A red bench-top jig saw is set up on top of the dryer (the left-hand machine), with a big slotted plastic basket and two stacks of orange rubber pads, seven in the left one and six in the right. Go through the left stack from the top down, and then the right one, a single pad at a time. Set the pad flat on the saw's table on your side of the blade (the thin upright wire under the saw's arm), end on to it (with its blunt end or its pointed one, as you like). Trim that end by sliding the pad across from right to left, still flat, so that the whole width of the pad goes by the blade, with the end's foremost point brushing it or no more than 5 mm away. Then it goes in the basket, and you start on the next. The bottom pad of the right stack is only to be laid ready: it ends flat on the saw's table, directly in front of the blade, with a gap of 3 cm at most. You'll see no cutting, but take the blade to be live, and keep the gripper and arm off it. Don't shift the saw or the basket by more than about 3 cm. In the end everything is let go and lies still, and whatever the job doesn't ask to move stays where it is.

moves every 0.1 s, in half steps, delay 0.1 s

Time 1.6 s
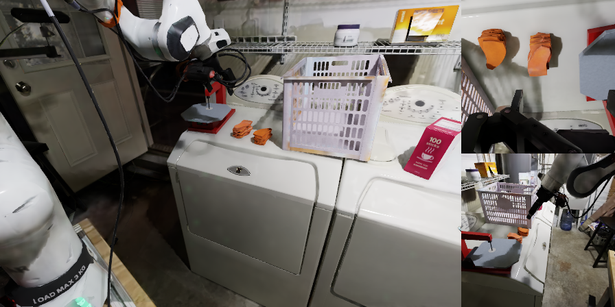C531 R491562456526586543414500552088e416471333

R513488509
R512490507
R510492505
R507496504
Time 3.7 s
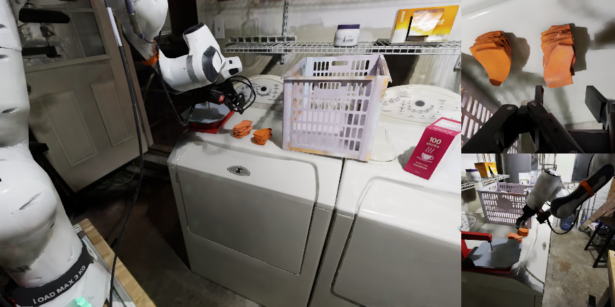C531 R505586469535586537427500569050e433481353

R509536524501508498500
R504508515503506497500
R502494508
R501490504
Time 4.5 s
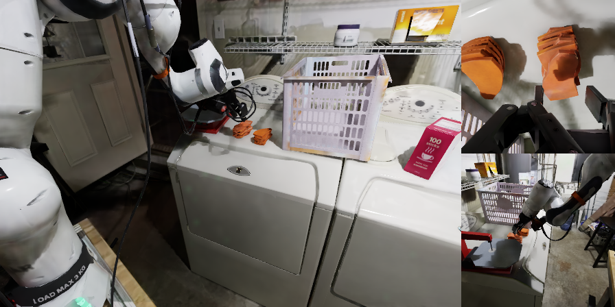C531 R507593473537585536430500571050e437486359

R498496499
R499496496
R501496496
R501498496
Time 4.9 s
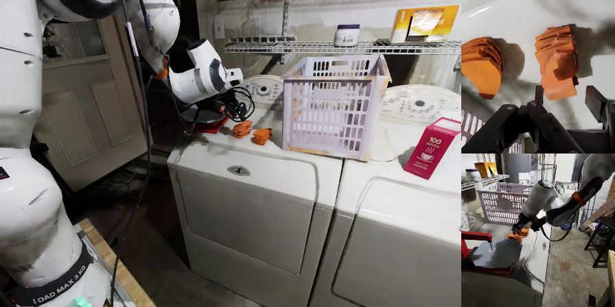C531 R507593473537585536431500572050e436486360

R499498496
R499498496
hold
hold
R497500497
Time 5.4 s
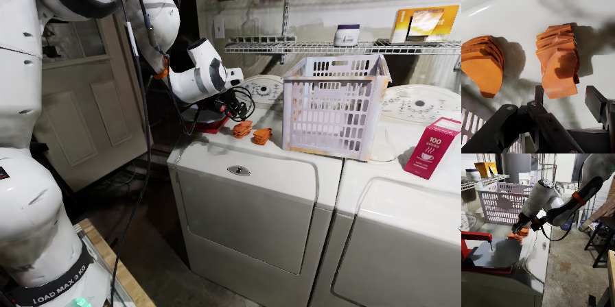C531 R507593473538585537431500572050e436486359

R497502497
R497502497
R497516497
R497532497
R499544498
R501554502
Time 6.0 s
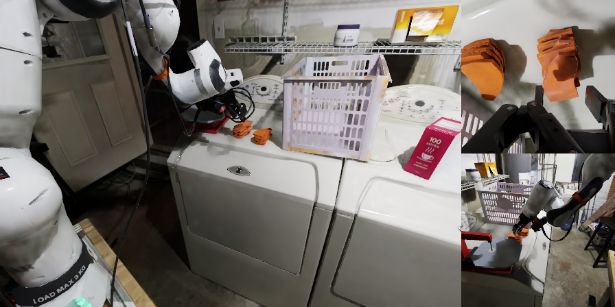C531 R507594472538585536431500572050e436486360

R502546508
R503534510
R503520512
R503510512
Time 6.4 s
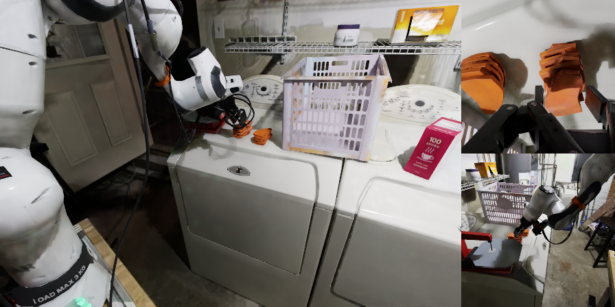C531 R506599471537586536430500572050e437488361

R503508512
R503508512
R503508512
R505508511
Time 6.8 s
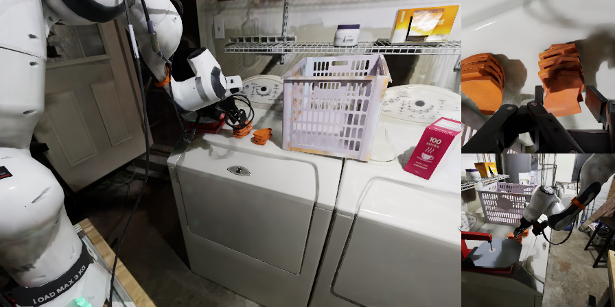C531 R506599471537585536431500572050e437488361

R507504509
R507502509
R504500505
hold
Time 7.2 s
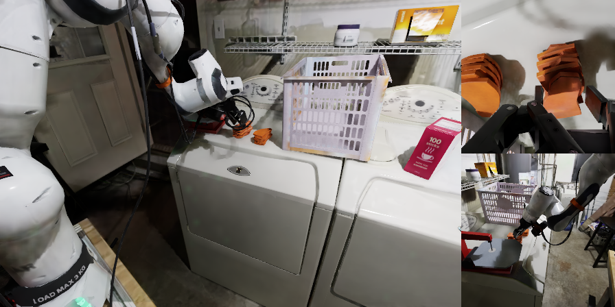C531 R507601472537585536431500572050e438489362

hold
hold
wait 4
R499498498498500501494
R499498498498500501494
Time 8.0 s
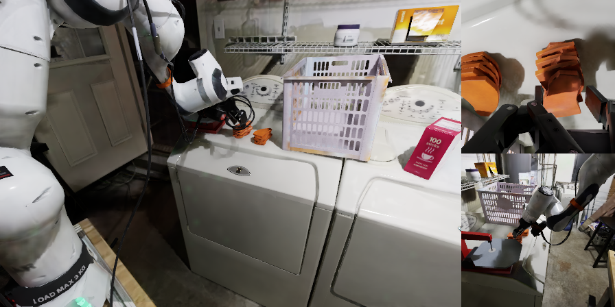C531 R507601473538585537431500572050e438489363

R499498498498500501495
hold
hold
hold
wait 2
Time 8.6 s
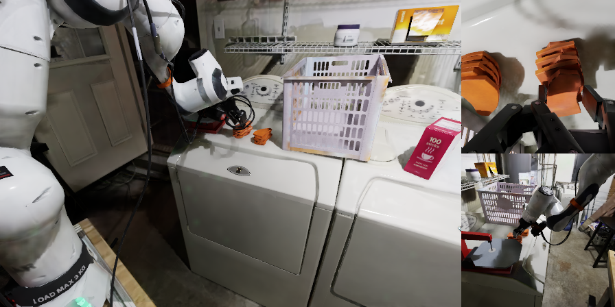C531 R507600473538585536431500572044e438489363

hold
hold
R499500498500498500460
R499500498500498500460
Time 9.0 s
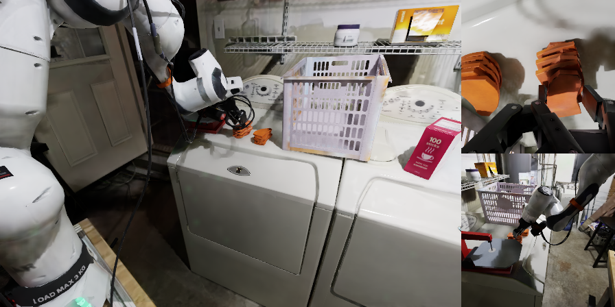C531 R507601473538585536431500572042e438489363

R499500498500498500460
R499500498500498500465
R499500498500500500466
R499500498500500500466
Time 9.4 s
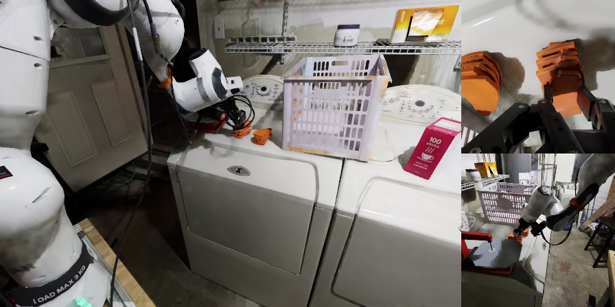C531 R507601473538585536430501572033e438489363

R499500498500500500467
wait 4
R499486498
R499472498
R498434499
R494400500
R452396520500490500490
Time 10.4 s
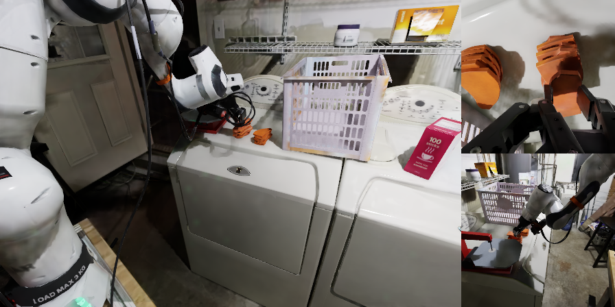C531 R507596473537585536430500572033e437488361

R412404542500482500490
R371444564500474500490
R349480575498470501490
R359520567498472501490
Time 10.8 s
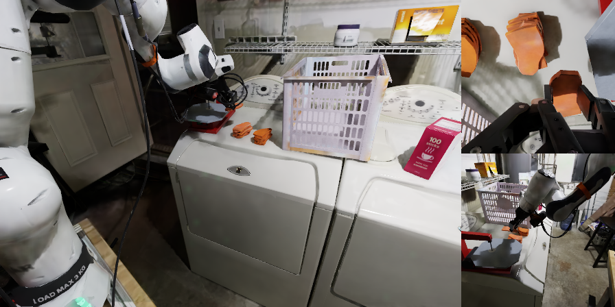C531 R495582480534585541424500565033e432483357

R378544560496476501490
R424554540498484501490
R462558527499490498490
R493542519
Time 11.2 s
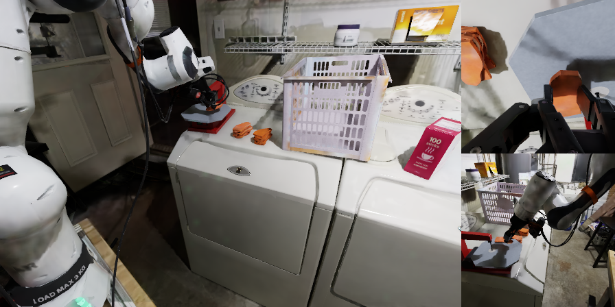C531 R476586488528586543417500555033e429484359

R504526515
R508514514
R506506515
R504504515
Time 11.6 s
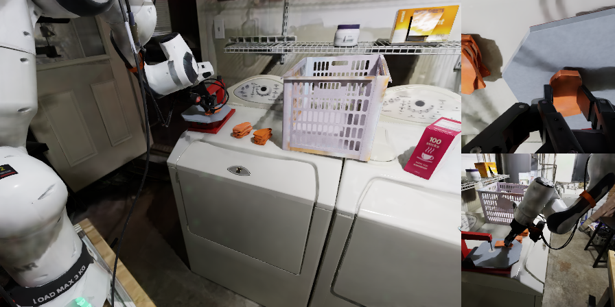C531 R475590488527587542416501554033e430485361

R504504515
R504506513
R501506512
R501504510
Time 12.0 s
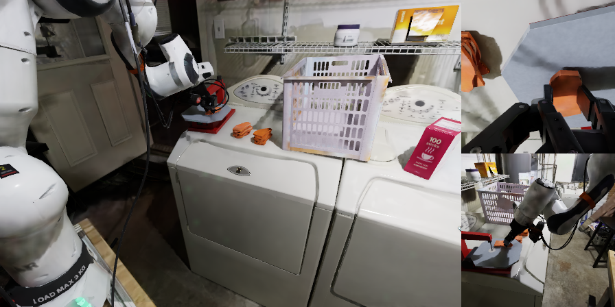C531 R475590488528585543416501554033e430485362

R502500508
R502498506
R502498501
hold
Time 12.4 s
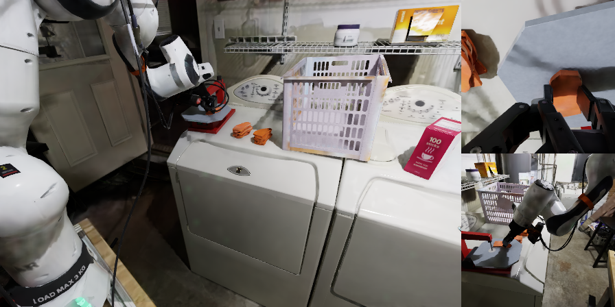C531 R475591490528585544416500554033e430486363

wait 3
R495500491
R494500485
R494500485
R492502486
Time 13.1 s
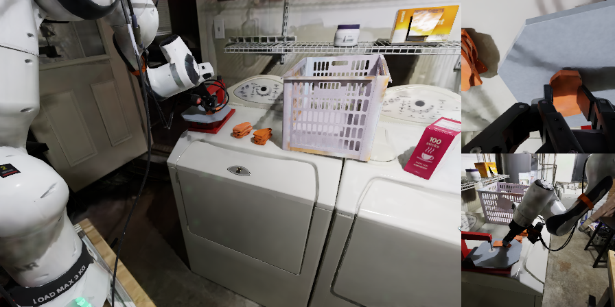C531 R476590490529585544416500554033e430486363

R492502486
R490502486
R490500486
R490500486
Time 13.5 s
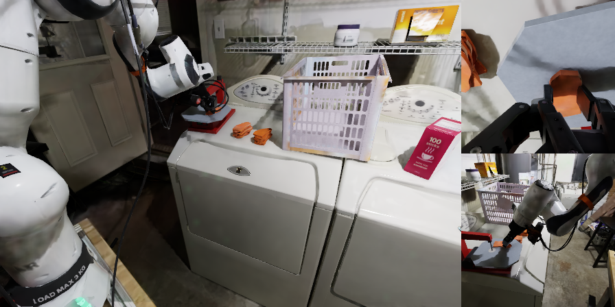C531 R475591490529585544416500554033e430486363

R492500486
R492500486
R492500486
R492500486
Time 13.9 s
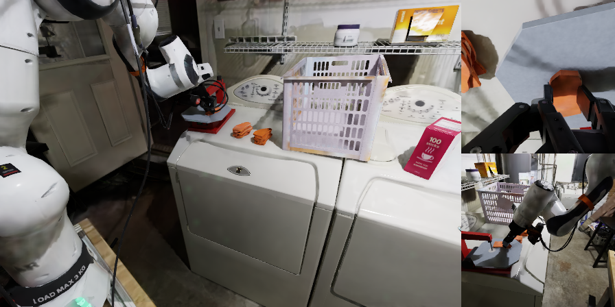C531 R475591490529585544416500554033e430486363

R492498488
R492498488
R491498490
R494498493
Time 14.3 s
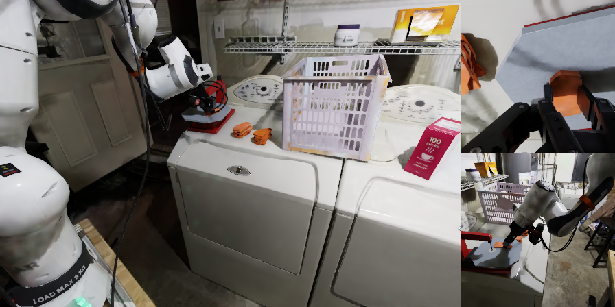C531 R474591489528585544416500554033e430486362

R495498497
hold
R498500501
hold
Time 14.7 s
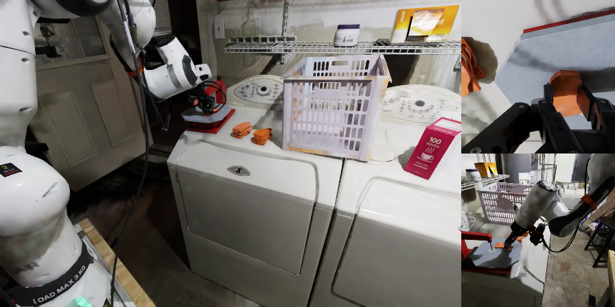C531 R473591488528585544416500554033e429485362

R493502504500498500490
R485502506
R477504509500496500490
R474504510
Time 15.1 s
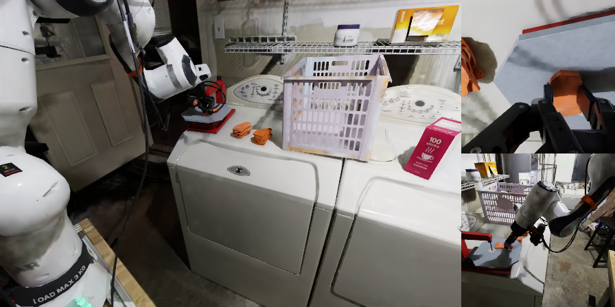C531 R472591488528585544416500554033e429485362

R472504510501496502490
R472504510
R470504511501496502490
R470504511498496501490
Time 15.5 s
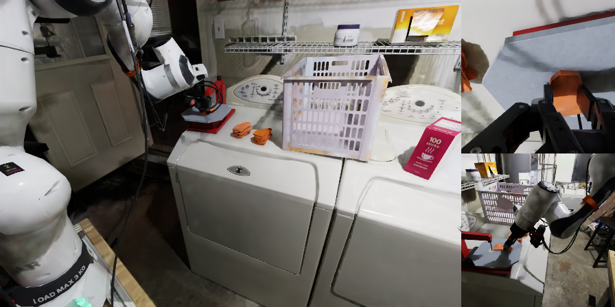C531 R469591489528585545415500552033e428485362

R468504511498496501490
R468504511498496501490
R470504511
R472504510498496501490
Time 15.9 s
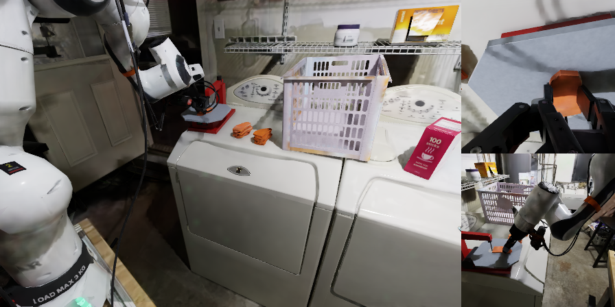C531 R465591490527585545414500551033e427485362

R472504510
R474504510498496501490
R472504510
R472504510498496501490
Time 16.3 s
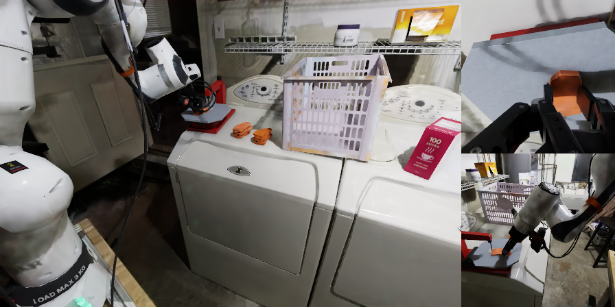C531 R461591491526585546413500549033e426485363

R476504509
R481504507
R487504506
R493504504
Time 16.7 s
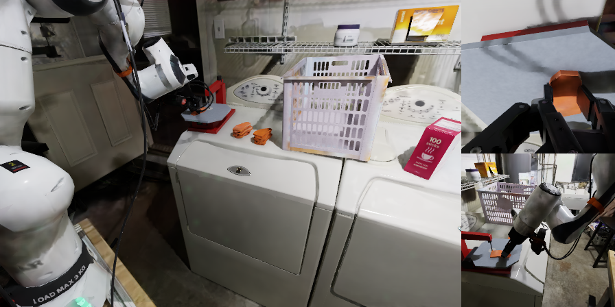C531 R458591492525585546412500548033e425485363

R495504504
R495504505
R495504505
R495504505
R497504505
R501504504
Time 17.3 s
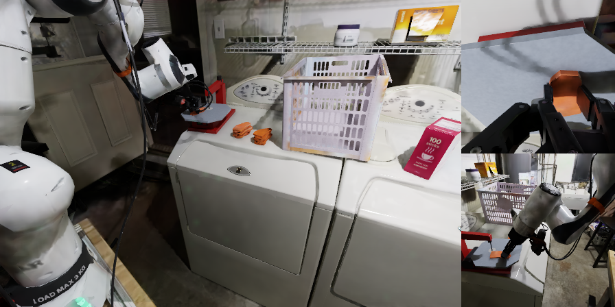C531 R457591492525585546412500547033e425485363

R501504504
R503504503
R503504503
R503504503
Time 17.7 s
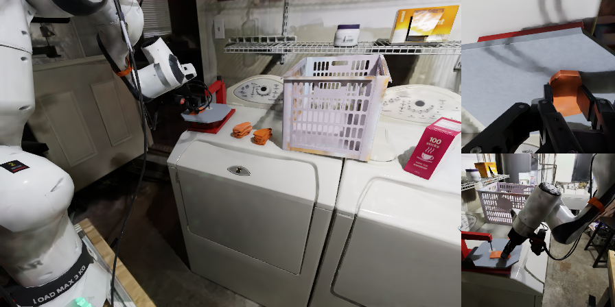C531 R457591492525585546412500548033e425485363

R503504503
R504494499
R502482493
R522474483
R542466473500504500490
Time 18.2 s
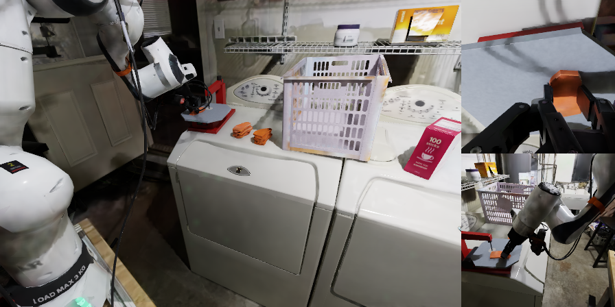C531 R457591492525586545412500548033e426485363

R567464466502508499490
R583466462502508499490
R585468463500508500490
R584472466500508500490
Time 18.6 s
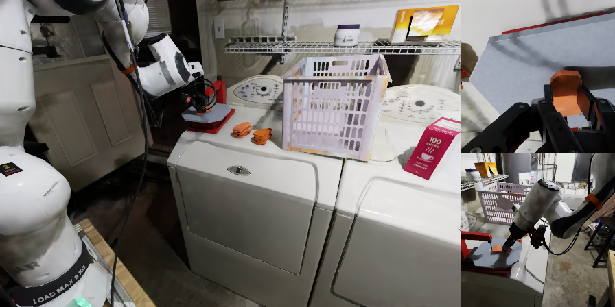C531 R465590490527585545414500552033e427484361

R557476490
R533480513
R509492523
R498506521
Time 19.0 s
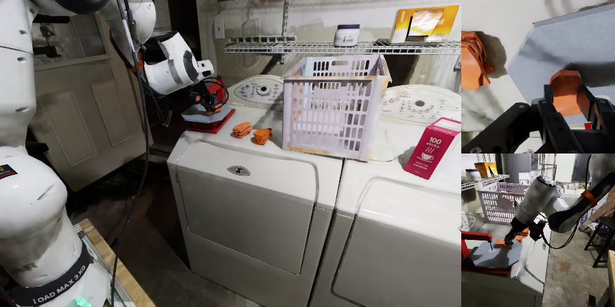C531 R476588487529586543417500556033e430484360

R496510516
R497506511
R501496510
R503488510
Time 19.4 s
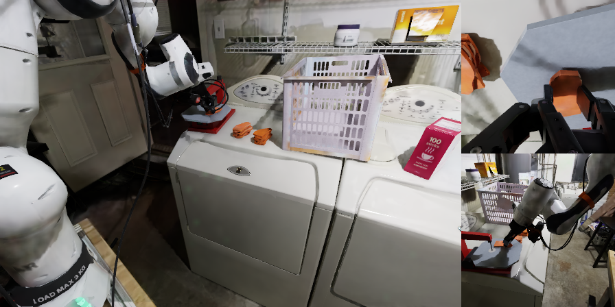C531 R475591489528586542417500555033e430486362

R502486508
R502486508
R502488506
R501492504
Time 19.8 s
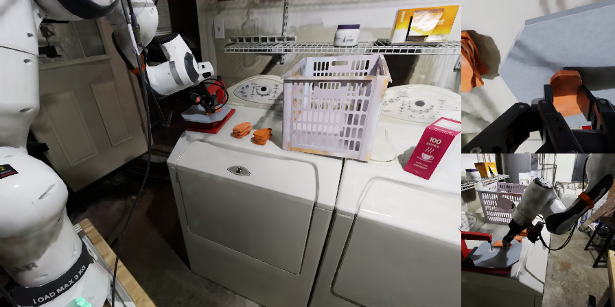C531 R475590490528586543417500555033e430486362

R502494499
R502496499
R499498498
hold
